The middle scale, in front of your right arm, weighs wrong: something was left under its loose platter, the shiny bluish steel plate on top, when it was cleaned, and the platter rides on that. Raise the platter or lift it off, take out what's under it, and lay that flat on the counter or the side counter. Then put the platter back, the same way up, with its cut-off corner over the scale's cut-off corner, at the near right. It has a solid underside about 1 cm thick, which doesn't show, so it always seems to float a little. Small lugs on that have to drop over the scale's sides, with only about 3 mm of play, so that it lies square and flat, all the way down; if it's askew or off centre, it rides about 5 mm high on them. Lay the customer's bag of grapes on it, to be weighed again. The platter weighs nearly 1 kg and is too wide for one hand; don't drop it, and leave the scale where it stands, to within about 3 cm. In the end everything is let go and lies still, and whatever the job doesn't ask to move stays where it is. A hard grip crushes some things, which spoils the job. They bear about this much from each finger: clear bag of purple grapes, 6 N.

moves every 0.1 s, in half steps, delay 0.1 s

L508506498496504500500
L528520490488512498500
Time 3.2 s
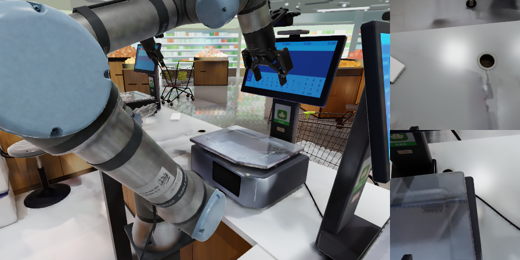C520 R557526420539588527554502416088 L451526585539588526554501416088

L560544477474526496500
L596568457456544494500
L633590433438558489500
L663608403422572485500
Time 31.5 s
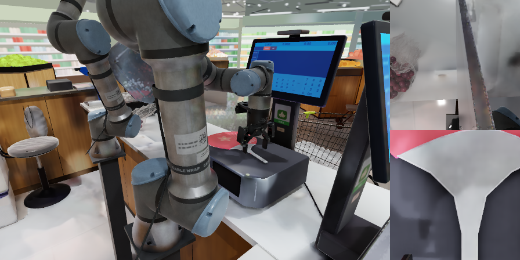C520 R555594443500600500592500539088 L432480558508599507558501419024

hold
R502502500500502500460
R502502502500502502460
R502504502500502502460
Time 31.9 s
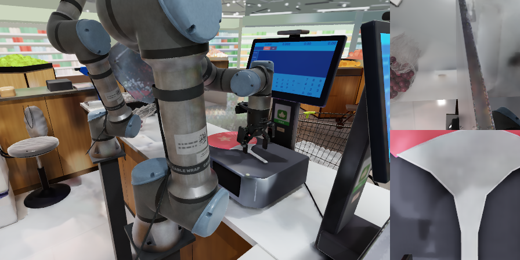C520 R556594442500600500592500539087 L432480558508599507558501419024

R502506504
R502506506500502500460
R502506506500502500476
R504506506500502500482
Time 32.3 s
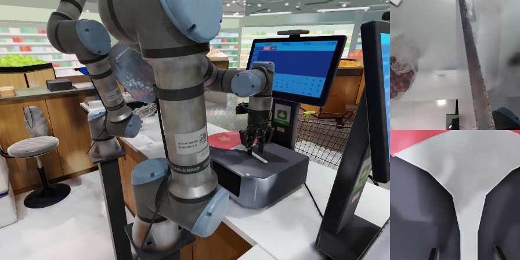C520 R556595442500600500592500539047 L432480558508599507558501419024

R502506506500502500483
R502506506
R502504504
R500502504
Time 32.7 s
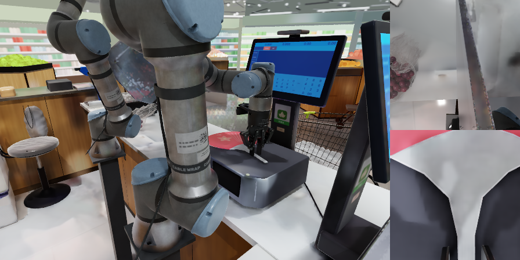C520 R556595443500600500593500538030 L432480558508599507558501419024

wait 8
R500502500
hold
R500504498
R500504500
R500506498
R500506498
R500506498
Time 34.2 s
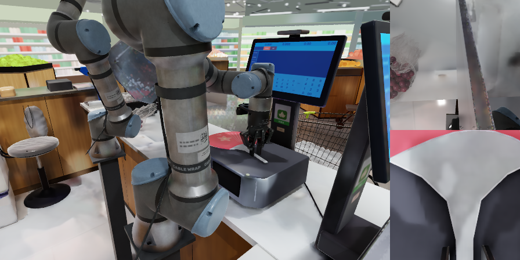C520 R556596444500600500593500537030 L432480558508599507558501419024

R500506498
R500506498
R500506498
R500506498
R500506498
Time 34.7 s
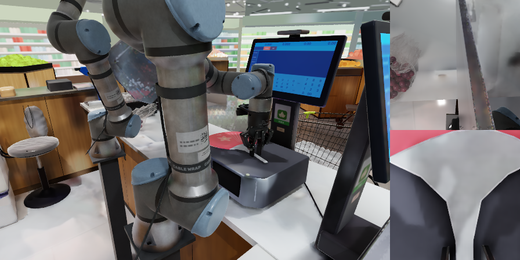C520 R556597444500600500593500537030 L432480558508599507558501419024

R500506498
R500504500
R500500500
hold
